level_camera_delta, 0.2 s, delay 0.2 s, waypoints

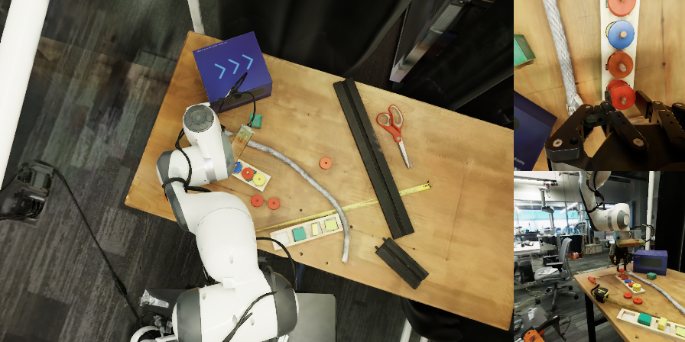R -132 1315 289, 0 100 0, -51 0 -86, 35. Camera 1374, 0 99 17, 100 0 0

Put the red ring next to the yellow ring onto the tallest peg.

R500508499500499500485
